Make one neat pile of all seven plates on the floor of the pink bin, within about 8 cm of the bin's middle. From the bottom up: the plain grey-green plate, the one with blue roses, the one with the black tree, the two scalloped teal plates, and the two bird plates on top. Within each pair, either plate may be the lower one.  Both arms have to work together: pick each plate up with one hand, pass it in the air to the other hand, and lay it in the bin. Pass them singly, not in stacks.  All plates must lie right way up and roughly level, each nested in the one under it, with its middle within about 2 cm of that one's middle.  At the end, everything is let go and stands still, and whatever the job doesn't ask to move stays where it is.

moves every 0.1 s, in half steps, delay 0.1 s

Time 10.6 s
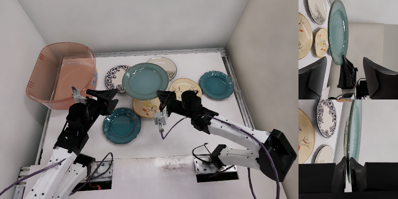C561 R510679357416527546480404520005 L464666347535520591515402516065

R496480504505500508496
R496488500504500506496
R498496498
hold
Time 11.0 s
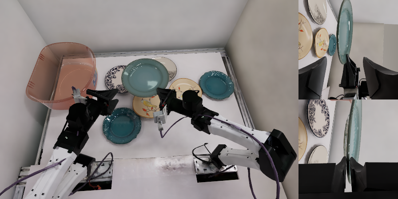C561 R509675358415522548484403517005 L464666347535520591515402516065

R500506496
R500508496
R500510496
R500508496
R500508496
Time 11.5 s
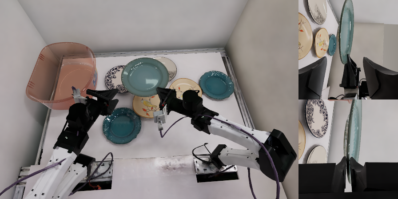C561 R509675358415522548484403517005 L464666347535520591515402516065

R500508496
R500508498
R502508498
R502508498 L510502507500500502500
R502508498 L521506514498500504500
R502508498 L544514531496500506500
